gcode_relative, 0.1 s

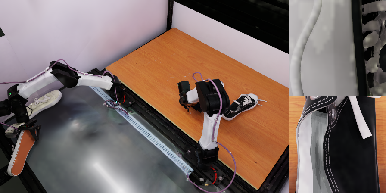R 294 -57 18, 78 -5 -63, -6 -100 0, 88. L -523 391 31, -30 -50 -81, -62 75 -23, 88. Camera -504 -418 1026, 45 46 -76, 71 -70 0

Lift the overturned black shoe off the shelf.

T1 G91 G1 X-5.6 Y-0.6 Z12.4 A0.0 B0.3 C-0.1 S88.4
T2 G91 G1 X0.0 Y0.0 Z0.0 A-0.3 B0.0 C0.0 S88.1
